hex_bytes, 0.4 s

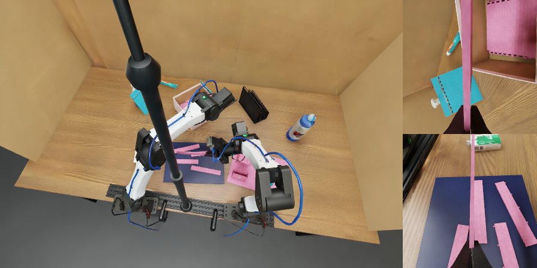R 38 868 349, -83 56 -1, 3 5 100, 2. L -11 755 549, -30 66 69, 26 75 -60, 5. Camera 1003, 1 89 46, 100 -1 0

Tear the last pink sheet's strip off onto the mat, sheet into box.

76C6D49FA880797863FFF88889BA697B079C7AFFFF
